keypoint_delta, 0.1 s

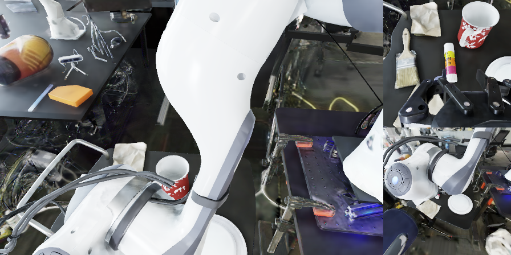R -129 584 332, 7 76 65, 99 1 -12, 62. Camera 669, 0 66 75, 100 0 0

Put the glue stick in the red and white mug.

R490515500490496500499496506
